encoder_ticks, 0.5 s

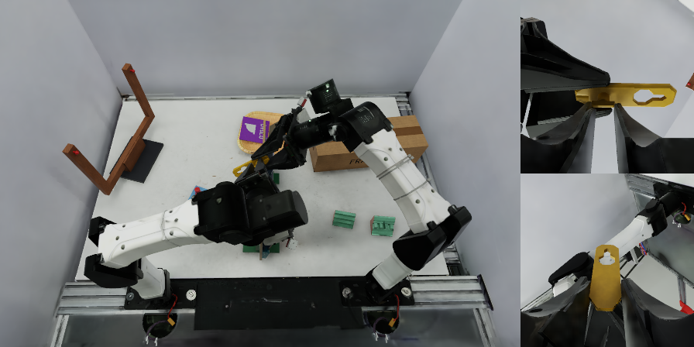R joints 32 93 108 -63 -45 74, 226 10 366, 2 85 -53, -37 -49 -79, 26. L joints -82 93 111 -82 -50 87, 198 19 374, 81 -15 -57, -17 87 -47, 19. Camera -161 5 959, 51 1 -86, -1 -100 -2
2413,3105,3272,1328,1534,2885,26,1120,3104,3306,1115,1481,3040,19

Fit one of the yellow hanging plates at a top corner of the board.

2430,3107,3292,1322,1557,2910,0,1107,3097,3331,1080,1490,3031,0
